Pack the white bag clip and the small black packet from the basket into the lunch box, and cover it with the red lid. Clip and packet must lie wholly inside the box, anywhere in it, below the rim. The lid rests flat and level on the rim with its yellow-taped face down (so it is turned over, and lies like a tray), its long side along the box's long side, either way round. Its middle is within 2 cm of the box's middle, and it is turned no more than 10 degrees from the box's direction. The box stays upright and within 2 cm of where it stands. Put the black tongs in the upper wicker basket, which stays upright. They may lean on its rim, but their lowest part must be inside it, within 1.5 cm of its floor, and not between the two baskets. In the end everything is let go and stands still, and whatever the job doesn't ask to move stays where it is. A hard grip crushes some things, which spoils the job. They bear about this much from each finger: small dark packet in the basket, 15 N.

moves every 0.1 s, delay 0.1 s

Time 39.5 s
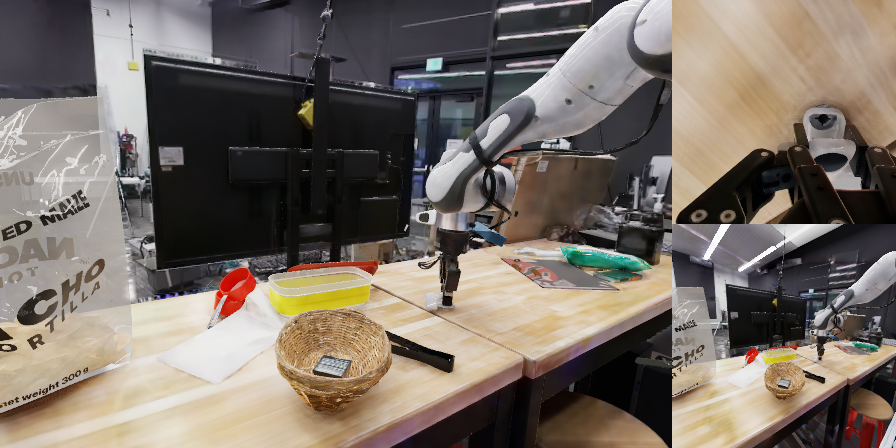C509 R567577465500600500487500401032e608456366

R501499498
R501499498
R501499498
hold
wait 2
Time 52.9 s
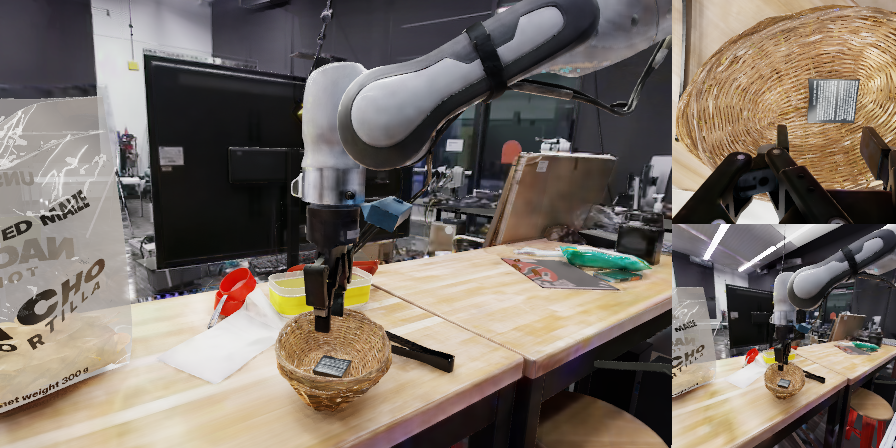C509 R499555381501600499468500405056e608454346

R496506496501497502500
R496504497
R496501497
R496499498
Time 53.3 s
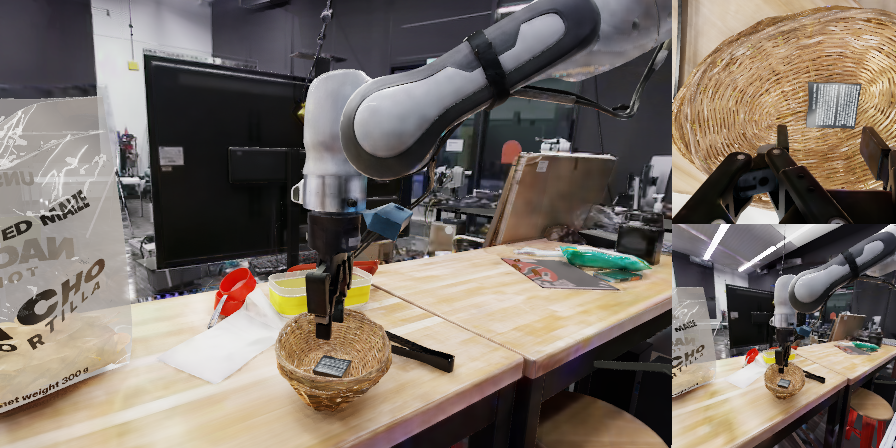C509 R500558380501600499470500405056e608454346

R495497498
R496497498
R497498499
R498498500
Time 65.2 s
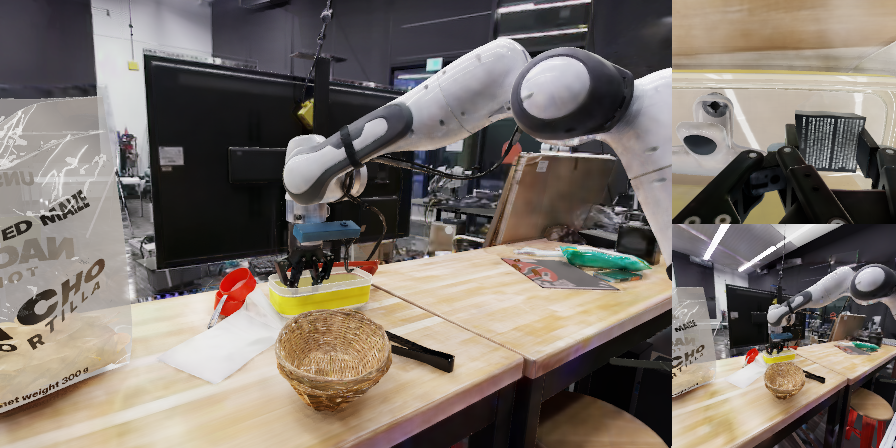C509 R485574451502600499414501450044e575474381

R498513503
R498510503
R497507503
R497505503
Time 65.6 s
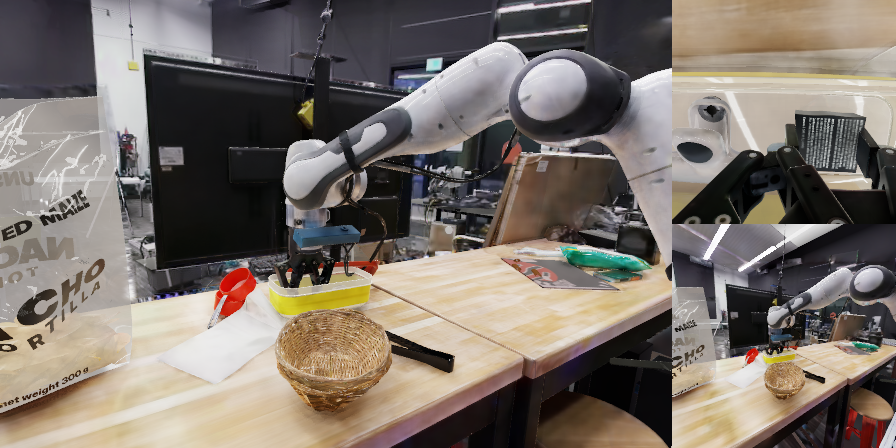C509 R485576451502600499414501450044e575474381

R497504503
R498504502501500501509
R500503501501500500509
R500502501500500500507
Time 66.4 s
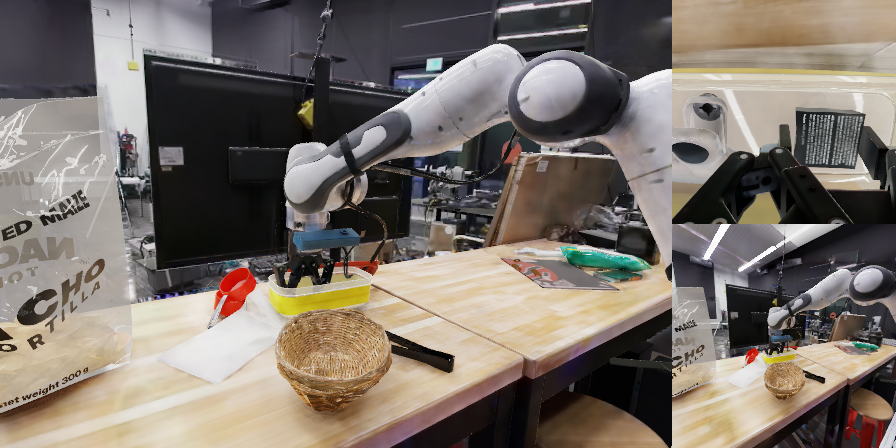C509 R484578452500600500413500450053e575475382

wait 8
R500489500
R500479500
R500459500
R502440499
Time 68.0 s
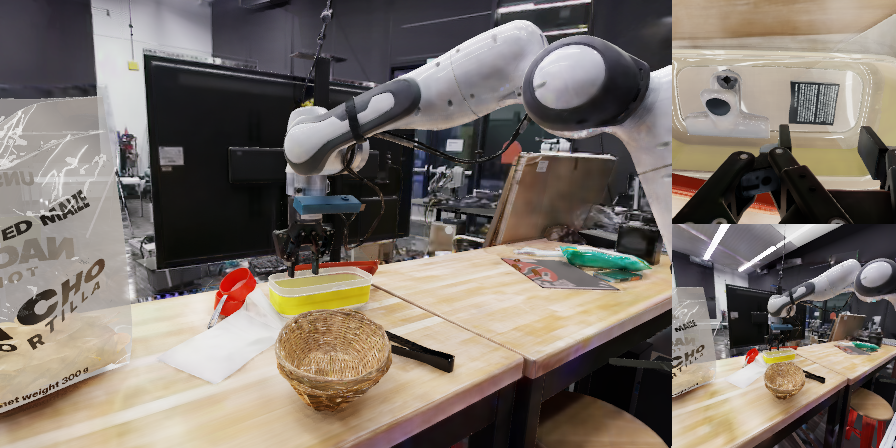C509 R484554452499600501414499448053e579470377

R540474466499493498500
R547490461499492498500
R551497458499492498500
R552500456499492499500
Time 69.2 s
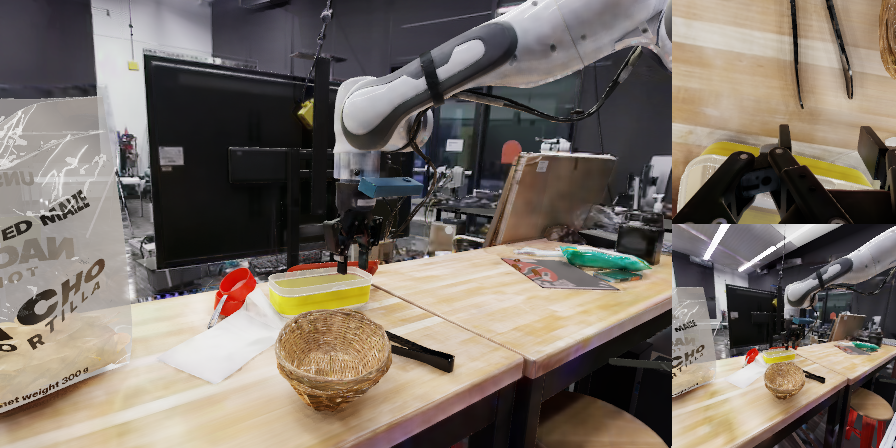C509 R512550427501600498427500431053e603455356

R534500470502494501500
R535500469502494502500
R537500467502493502500
R541501464502492501500
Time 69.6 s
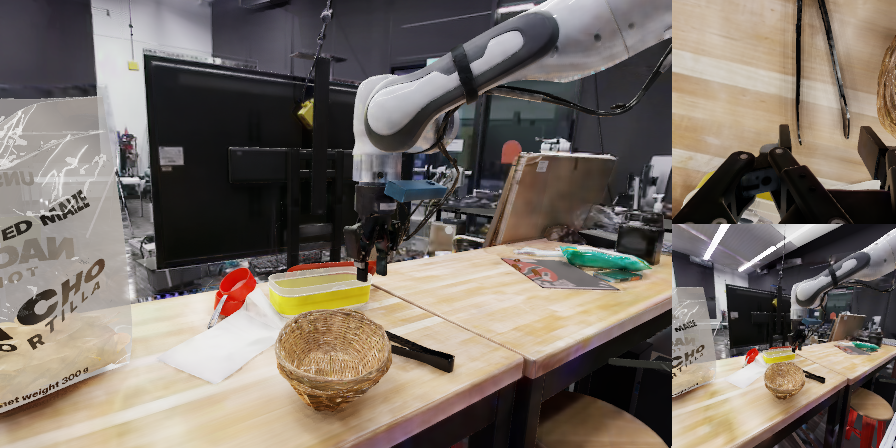C509 R520550419501600498432499427053e612453349

R534500471502494501500
R534506471503494502500
R533513472503493502500
R534518472503493501500
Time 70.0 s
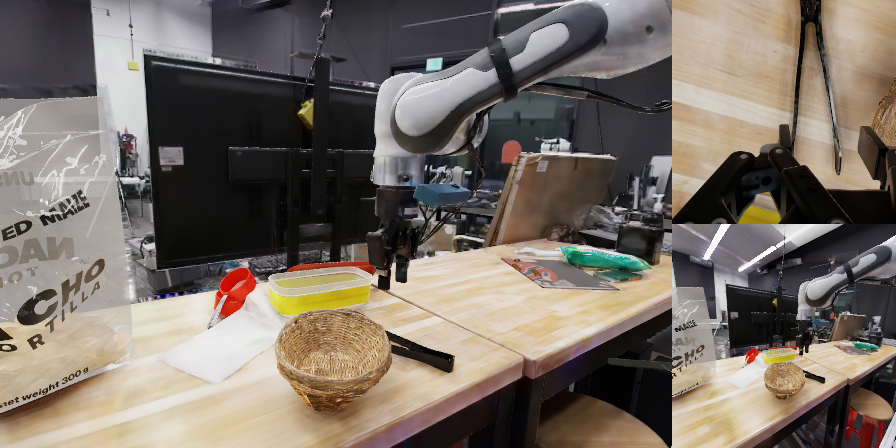C509 R528552411501600498437499422053e620453342

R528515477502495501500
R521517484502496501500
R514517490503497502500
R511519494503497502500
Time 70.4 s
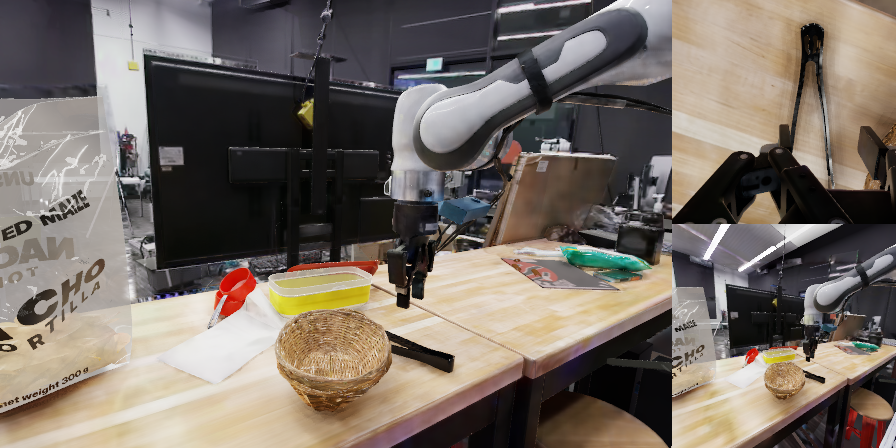C509 R534557406501600498441499419053e625454338

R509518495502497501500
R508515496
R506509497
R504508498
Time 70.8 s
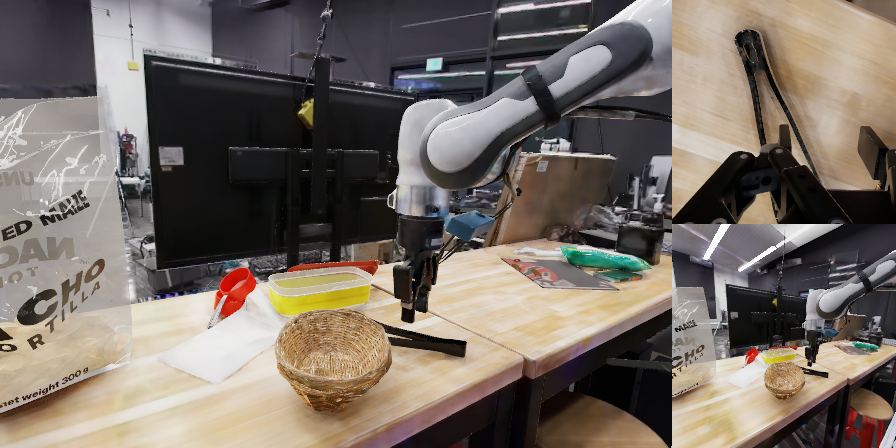C509 R536562405501600498443499418053e625454338

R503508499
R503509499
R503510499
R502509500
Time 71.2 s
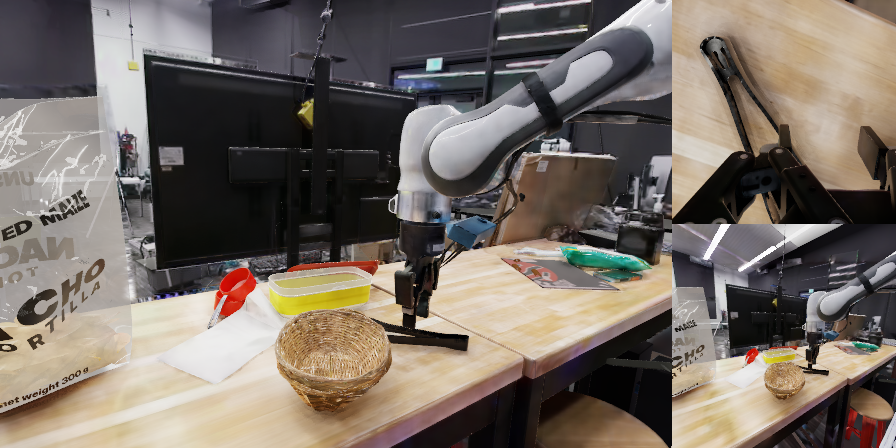C509 R536564404501600499443499418053e625454338

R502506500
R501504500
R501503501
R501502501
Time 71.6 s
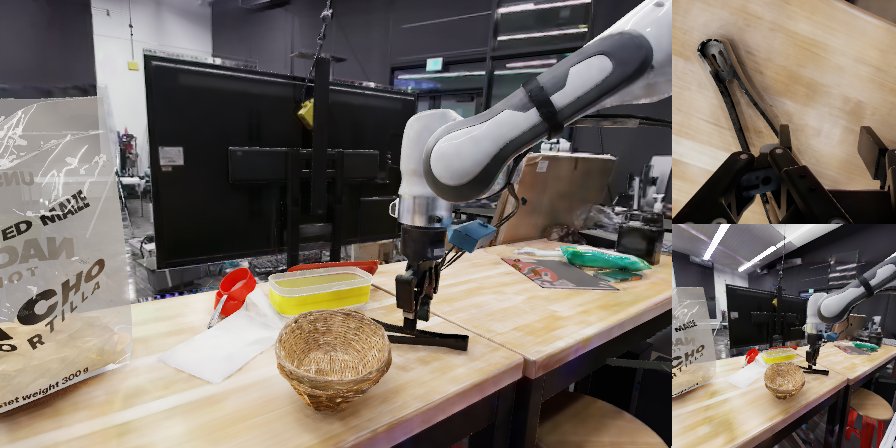C509 R537565404501600499443499418053e625454338

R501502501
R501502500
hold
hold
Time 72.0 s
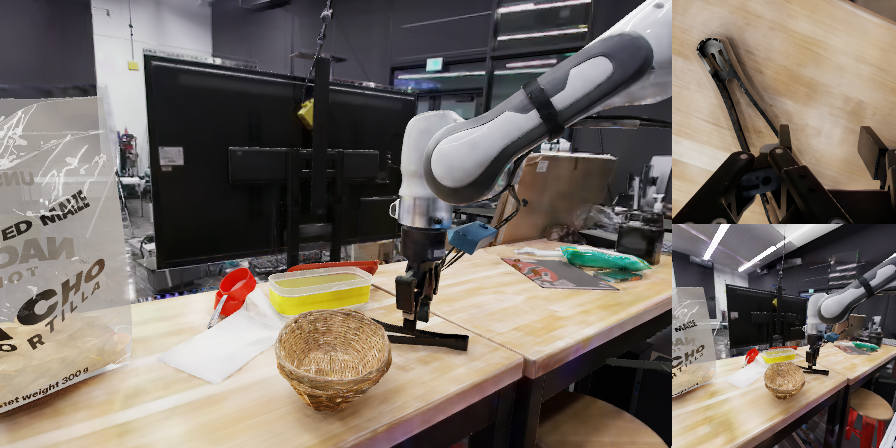C509 R537566404500600499443499418053e625454338

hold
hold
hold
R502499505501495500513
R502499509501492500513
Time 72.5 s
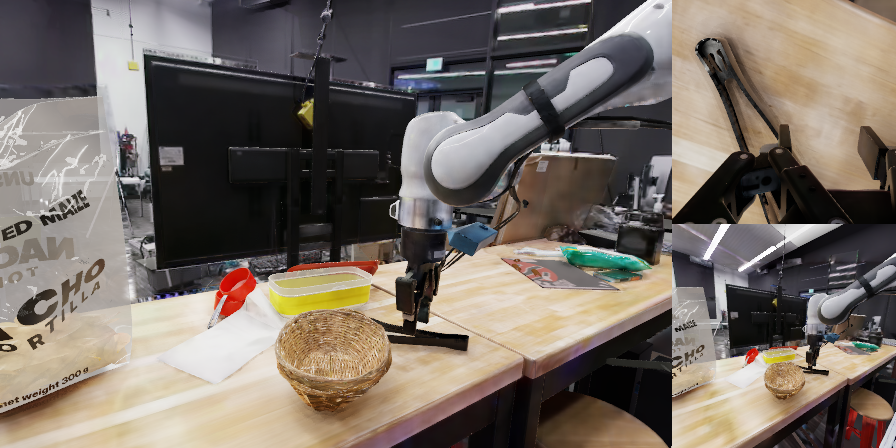C509 R536566404500600499444499417055e625454338

R504500517501486500511
R506501524501481500500
R507502531500477499500
R506503535500474499500
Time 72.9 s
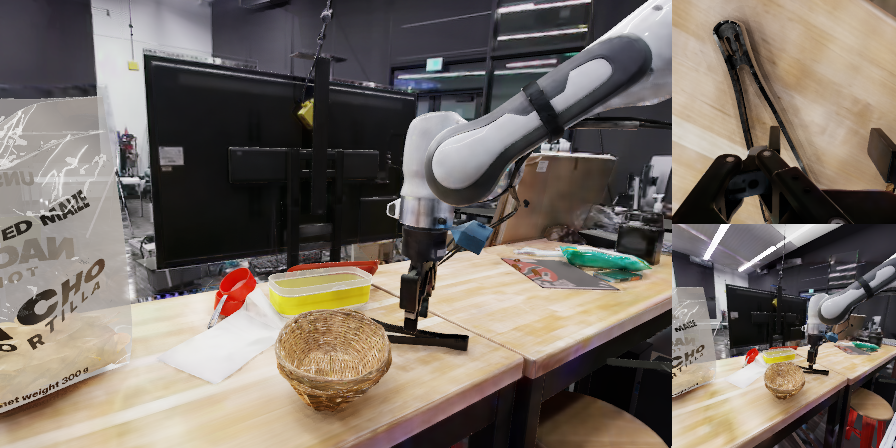C509 R538566408499600500459500409066e625454339

R503508534500476499500
R501513532500478499500
R499511524500485498500
R498515517500491498500
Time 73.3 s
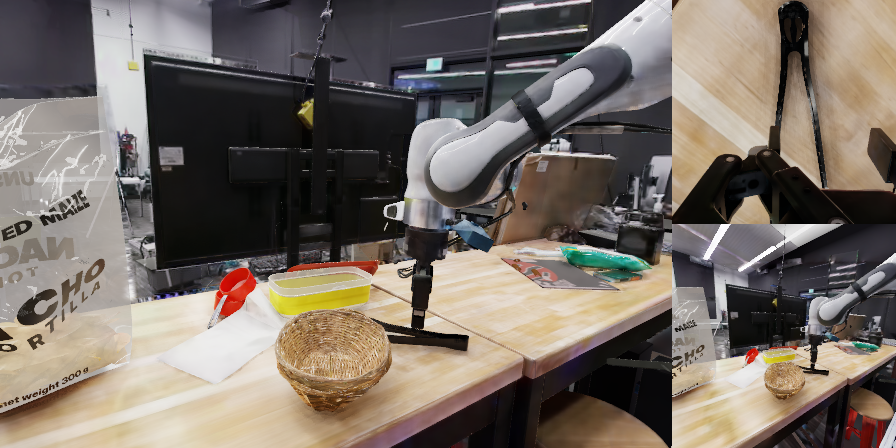C509 R540569415498600500480500402066e622453342

R497515512500495498500
R497515509500497498500
R498515508
R499511507
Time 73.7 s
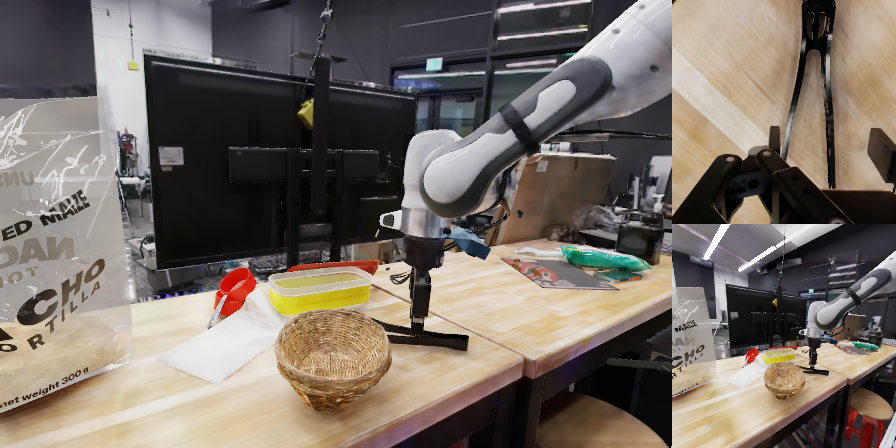C509 R539573416499600500484499401066e619453345

R499510507
R500510506
R500511506
R501512505
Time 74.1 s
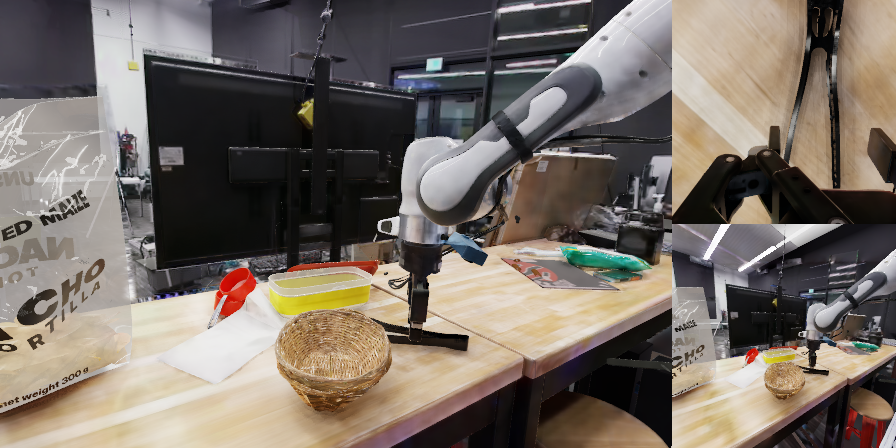C509 R539575417499600500485499401066e617453347

R501511505
R501508504
R501505504
R501503504
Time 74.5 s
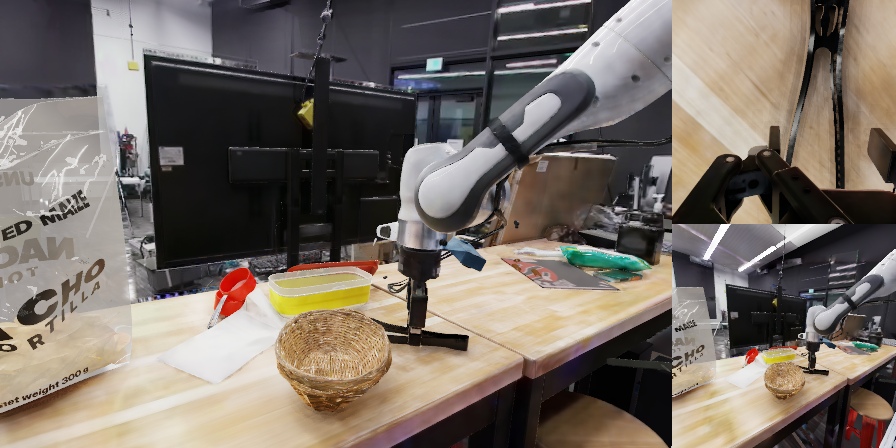C509 R538577417500600499485499401066e616453348

R501502504
R501502504
R501502504
R500501503500500500460
R500501502500500500460
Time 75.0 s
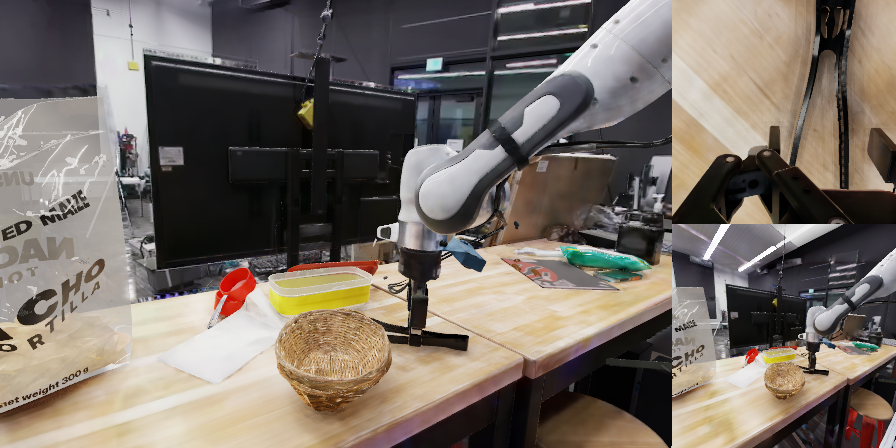C509 R539578418500600500485500401064e616453348

R499500501500500500460
R499499501500500500460
R499499500500500500460
R500499500500500500465
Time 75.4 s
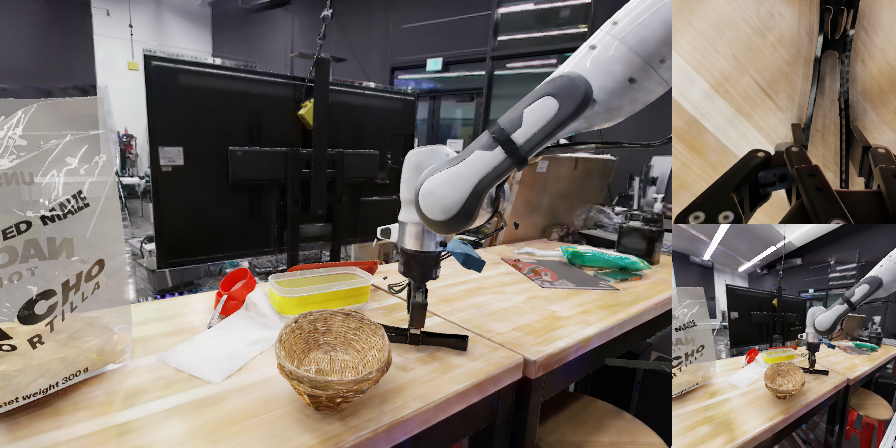C509 R539578418500600500485500401027e616453349

R500500500500500500474
R501500500500500500477
R501500500500500500477
R501500500500500500477
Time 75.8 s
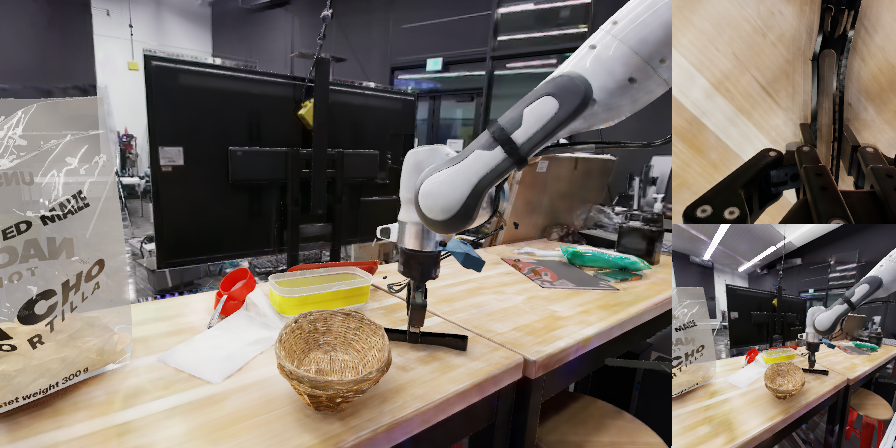C509 R539578418500600500485500401023e617453348

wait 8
R501490500500501500490
R501480500500502500490
R501458500501505500490
R501438499501507500490
R501421498501509501490
R502412497502510501490
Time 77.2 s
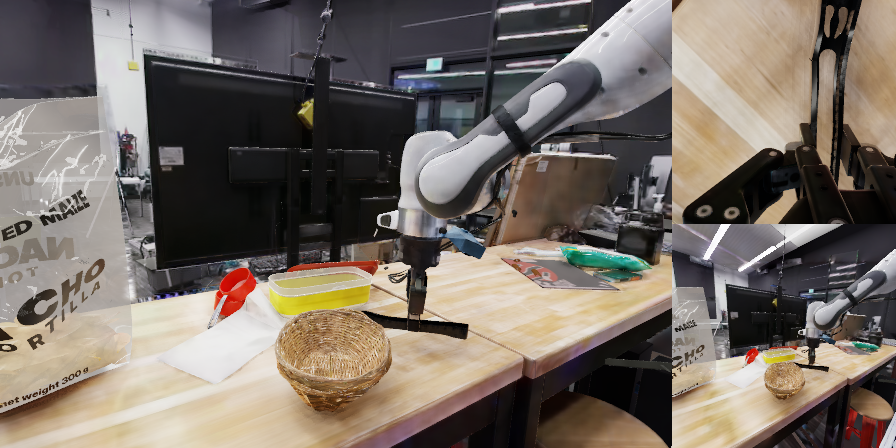C509 R538567419499600500482500402023e621453345

R497417491503515502490
R491426486503519502490
R482451479504524502490
R476471474504526502490
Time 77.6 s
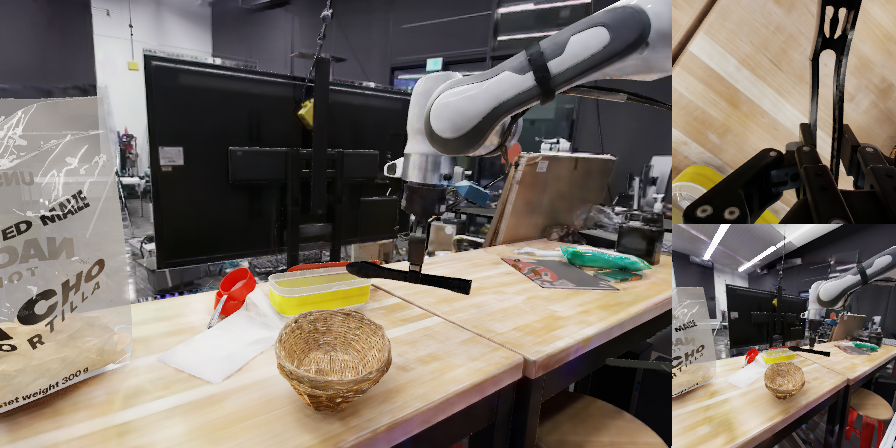C509 R536545418495600505468503405023e627454338

R472487471503528503490
R471494470503529503490
R469495472503530505490
R468495473504530506490
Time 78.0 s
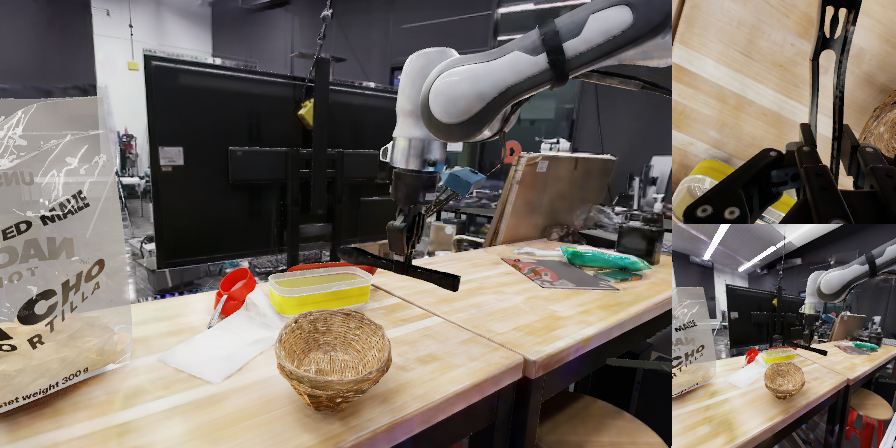C509 R528542410495599510445506417023e627455335

R467496473504530506490
R467497473504530506490
R467497473504530506490
R466497474504529506490
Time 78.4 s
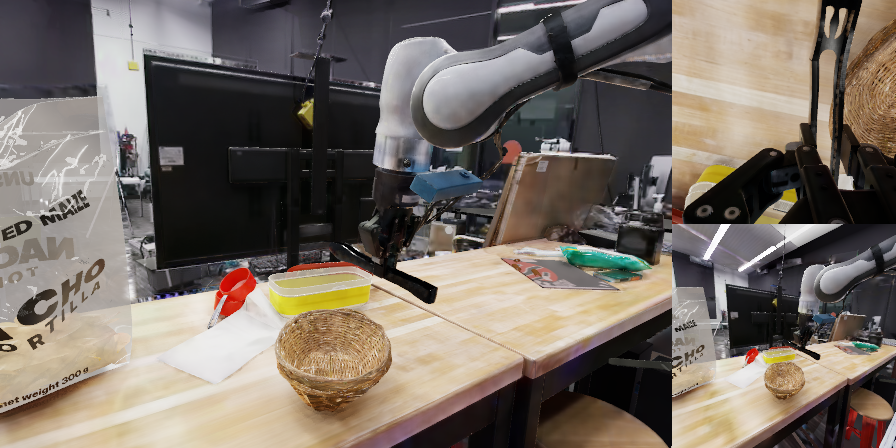C509 R519542402494598517424506436023e625455332

R465497475504529506490
R464496477504529506490
R465497479504529505490
R467497481504526505490
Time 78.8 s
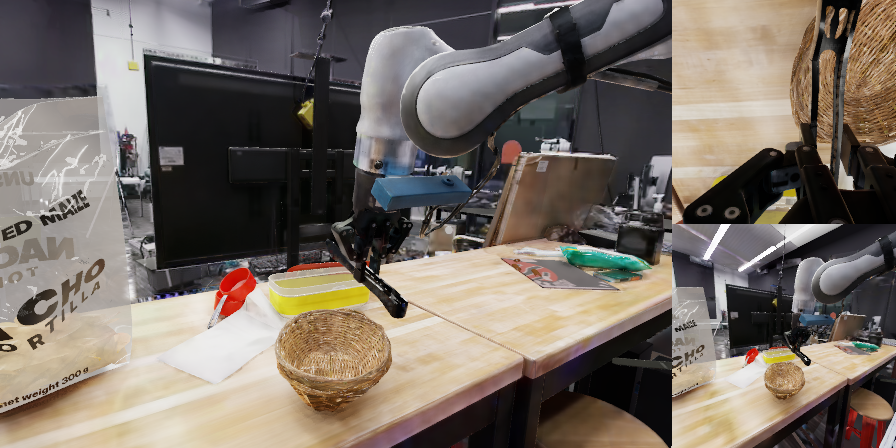C509 R511541394494597522409504459023e622455330

R472497486503521504490
R476500488502518503490
R479502491501515503490
R482504492501513502490
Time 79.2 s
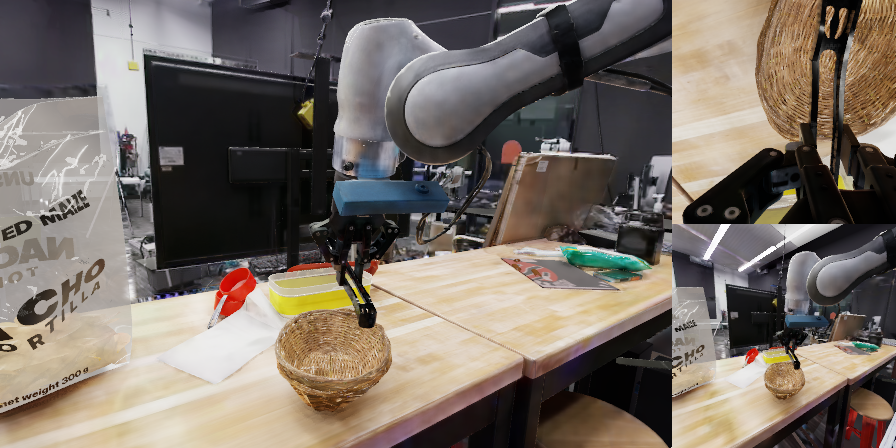C509 R505542390495596526403501475023e618455330

R484503493501511502490
R486504494501509501490
R488505495501506501490
R490507496501505501490
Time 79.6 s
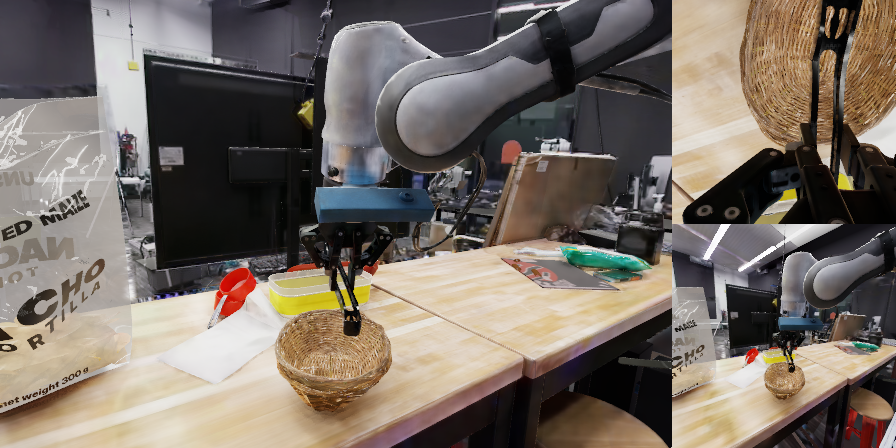C509 R503544389496596528402501483023e616454331

R491508497500504501490
R492506497500504501490
R493504498500503501490
R494501498501503501490
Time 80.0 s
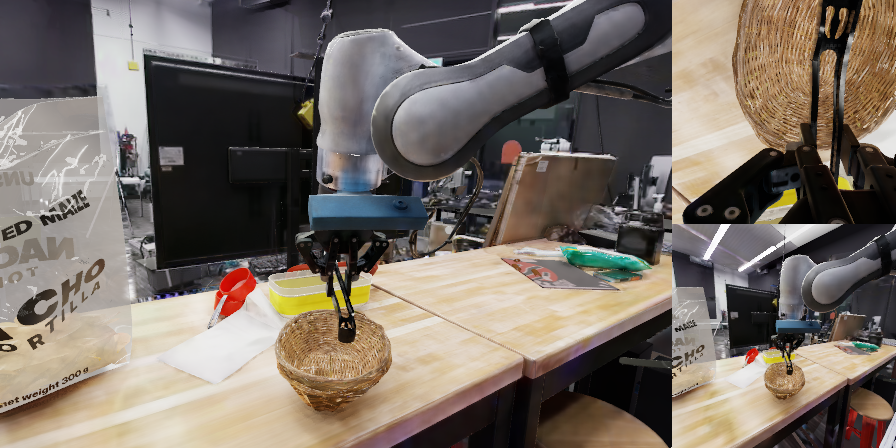C509 R502546389496596527401501484023e615454332

R494500498
R495499497
R495499497
R495499497
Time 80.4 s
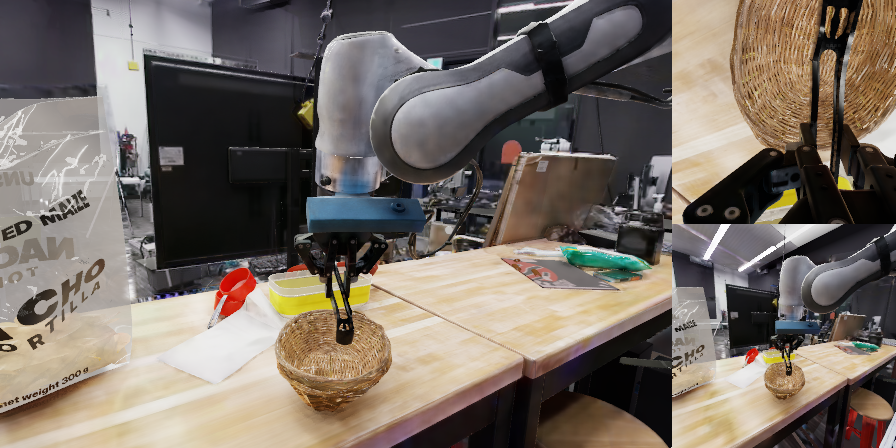C509 R501546388496596528401500485023e614454332

R496499499
R497499500
hold
hold
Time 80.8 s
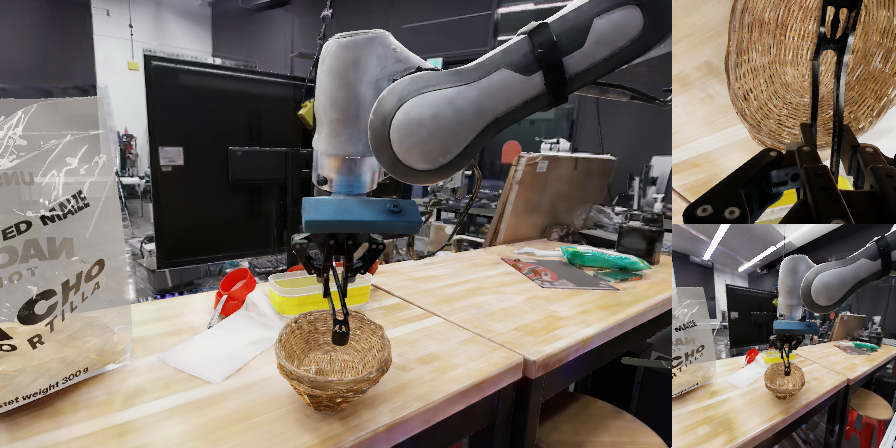C509 R500546388496596529401500487023e614454332

hold
hold
hold
hold
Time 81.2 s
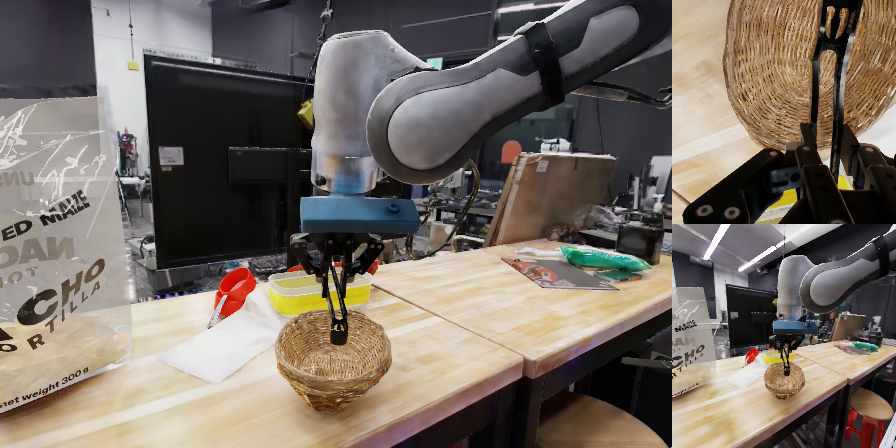C509 R500546388496596528401500487023e613454333

hold
R501510499
R501519499
R501520499
R502524500
R503524501
R503523501
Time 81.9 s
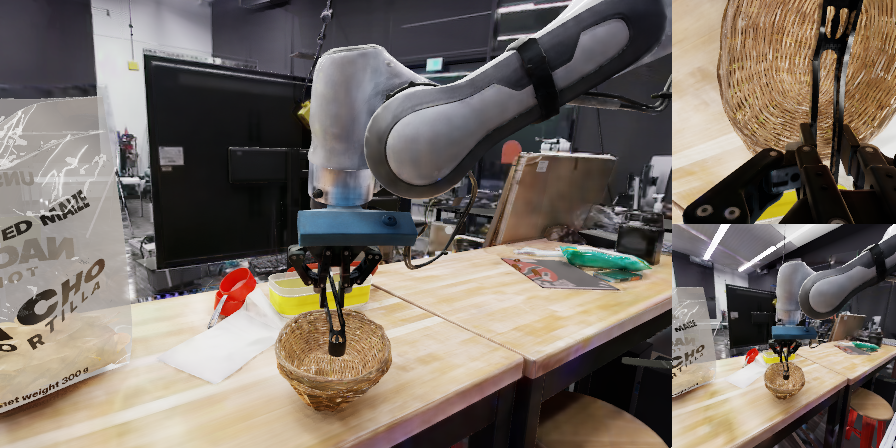C509 R499551388497596528401500486023e611454334

R504521501
R504518500
R504513500
R504512500
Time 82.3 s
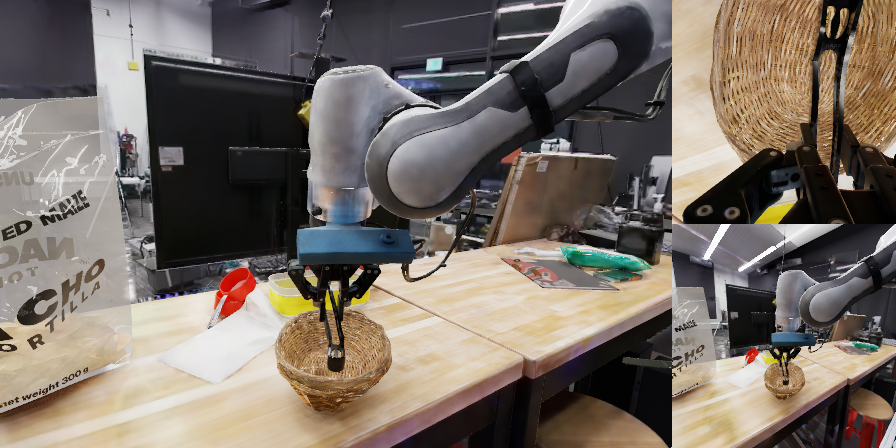C509 R499556388497596528401501486023e610454336

R504512501
R504513501
R504514501
R504511501
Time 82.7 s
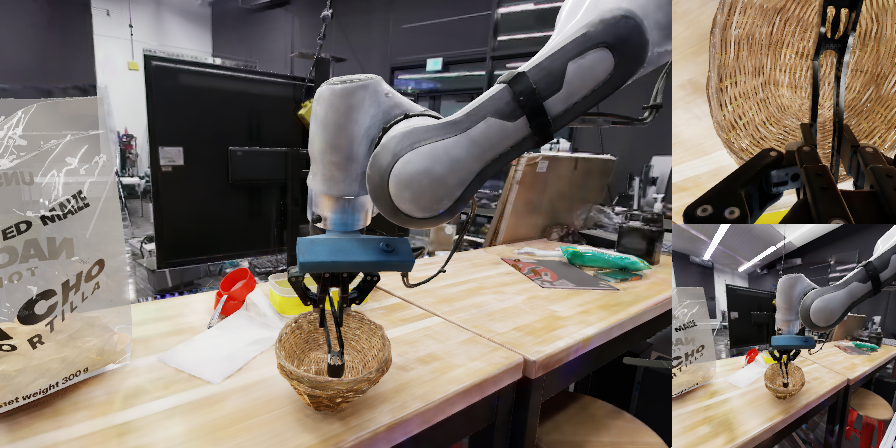C509 R499558388497596528401500486023e609454336

R504508500
R504505500
R504504500
R504503501500500501533
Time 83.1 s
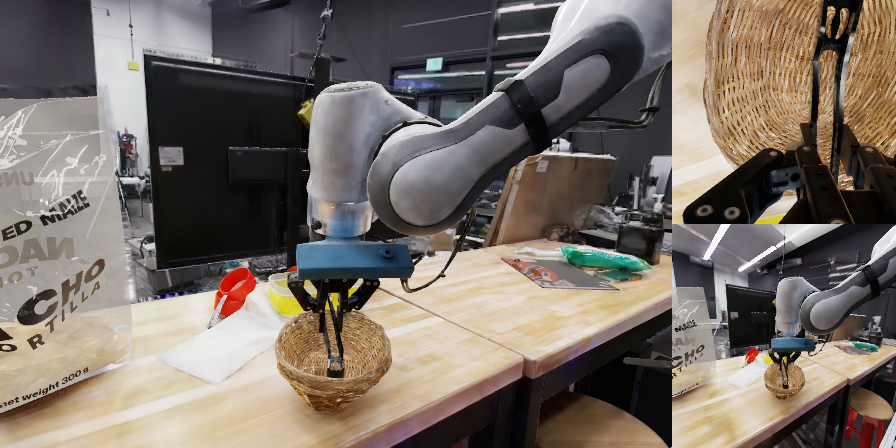C509 R499560388496596528401500486023e609454337

R504501501500500500533
R503499501500500500533
R502498500501500500525
R501497500501500500516
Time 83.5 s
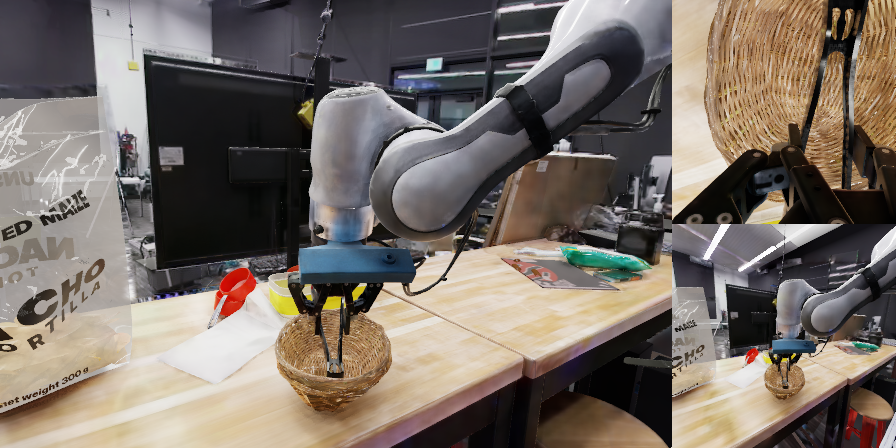C509 R500561388496596528401500487049e609454337

R501498500500500500508
R502498500
hold
hold
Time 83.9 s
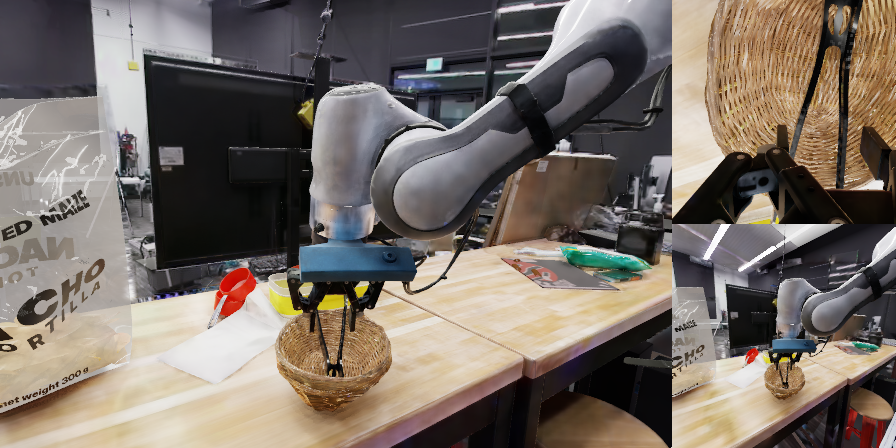C509 R500560388496596528401500487056e609454336

hold
hold
hold
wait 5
R500490500
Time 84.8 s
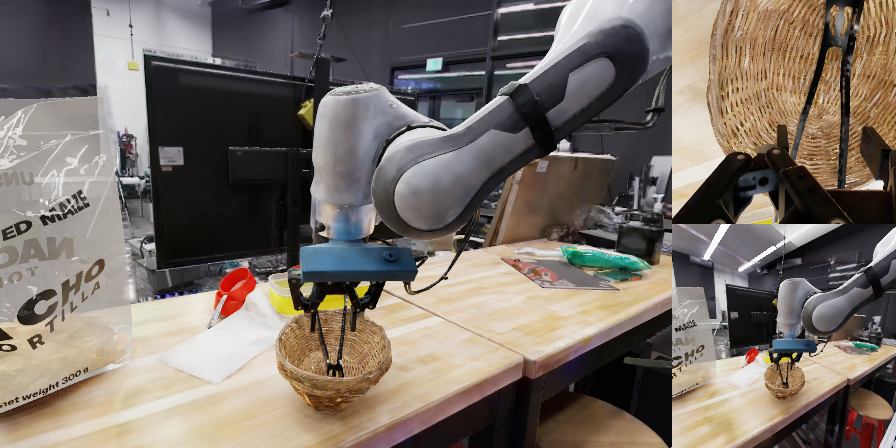C509 R500560388496596528401500487056e609454336

R500479500
R501458501
R500439502500500501500
R505435516497501506480
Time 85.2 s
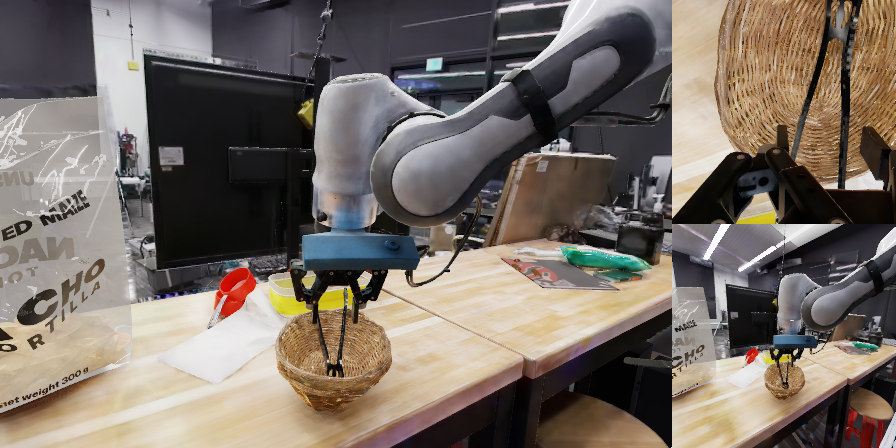C509 R501553389496596528401500487056e612454334

R511438529493503510480
R518459539491503513482
R520478544490504513492
R520494542490504513500
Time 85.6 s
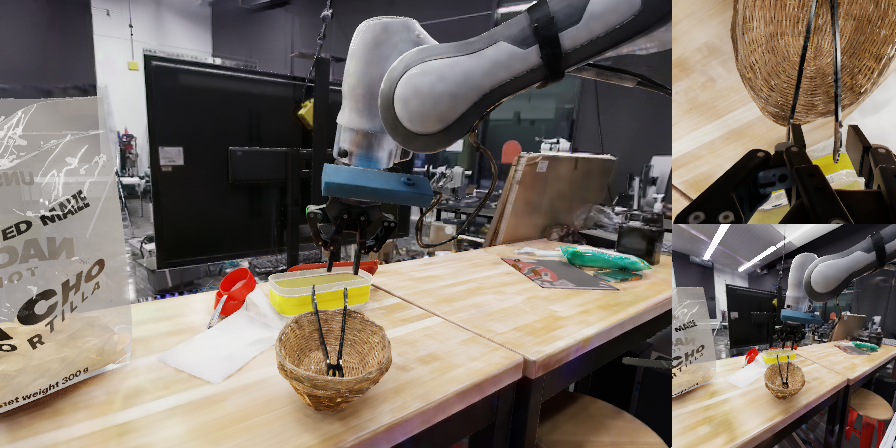C509 R505536400486597521401487492036e619455330

R517504541490504514500
R516507540491504515500
R516506541491504515500
R516505541492504515500
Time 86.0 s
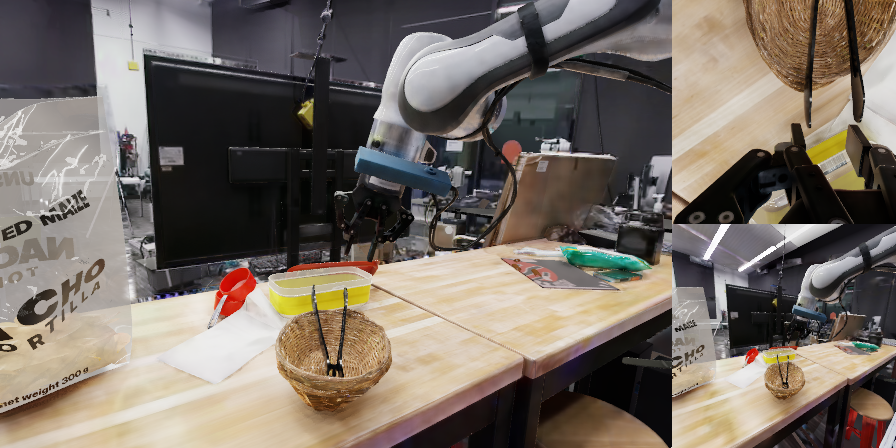C509 R512537413472595511404472499036e622454332

R515504541492504515500
R514504541492504515500
R513505542491504514500
R512507543491505514500
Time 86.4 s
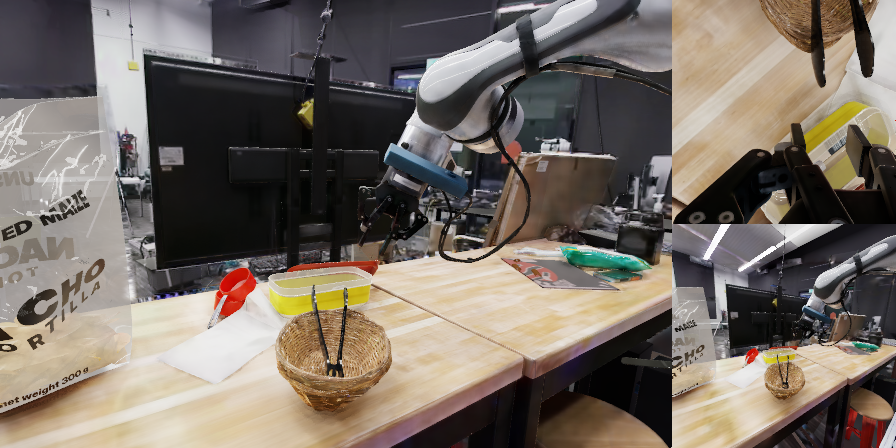C509 R518536425458590504410457507036e624454335

R511509545491505513500
R510509547491505513500
R509508549491504513500
R509507550490504513500
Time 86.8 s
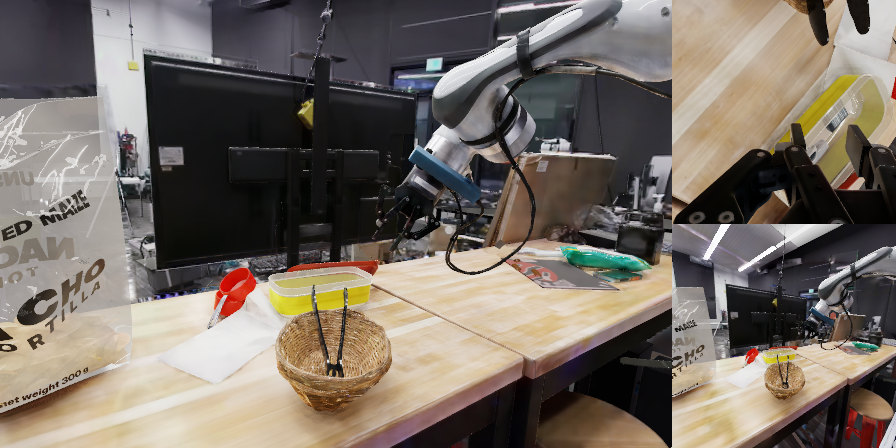C509 R525536437444583499418444516036e625454341

R509506550489503512500
R509506551489503512500
R509506552489503512500
R510507552489503511500
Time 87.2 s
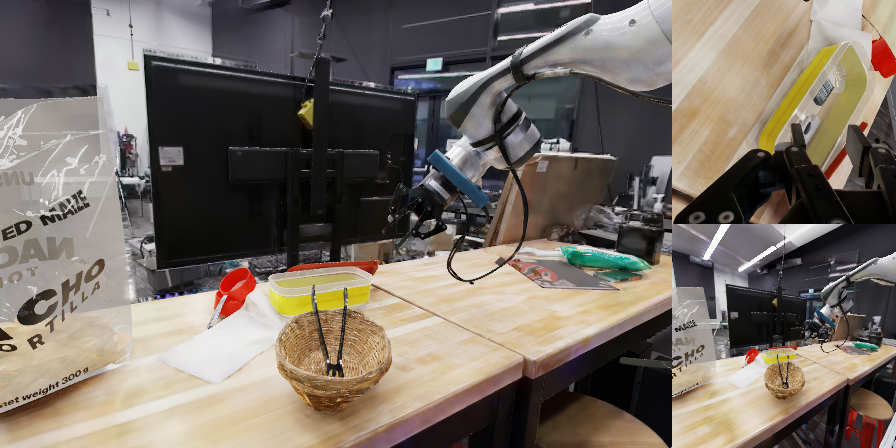C509 R530536450431572495429434525036e622453349

R511509553489503511500
R512510554489503511500
R512512555488503511500
R513514556488503511500
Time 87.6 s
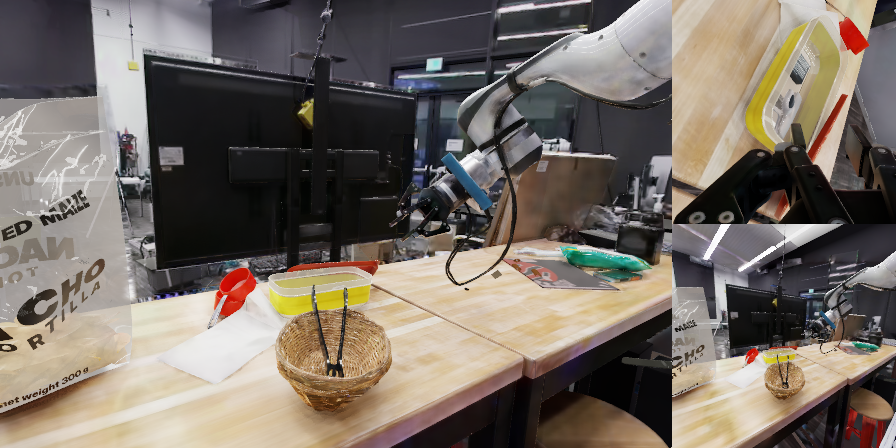C509 R535535463420559492442427535036e616454359

R511516553488503510500
R509524552487503512500
R507530550486504513500
R504531540488502510500
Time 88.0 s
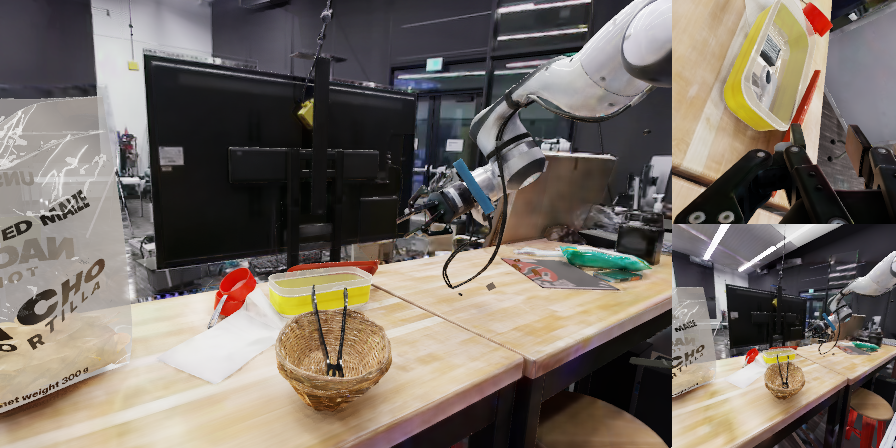C509 R540536476411544491457422546036e610458372

R500541535488502510500
R495544529488502510500
R493542523489501509500
R491543516490500507500
